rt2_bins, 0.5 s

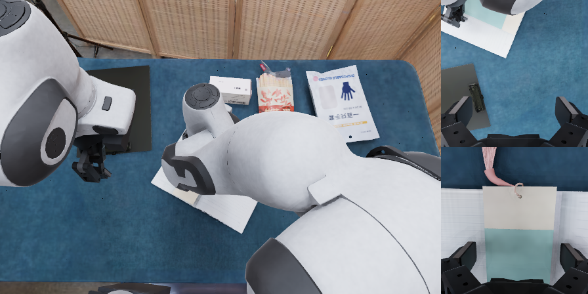R 457 90 18, 0 0 -100, -36 -93 0, 85. L 333 251 309, -1 0 -100, -100 -3 1, 85. Camera 152 21 841, 38 4 -93, 12 -99 1

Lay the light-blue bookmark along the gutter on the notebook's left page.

0 127 128 167 128 128 128 0 128 128 128 128 128 128 0
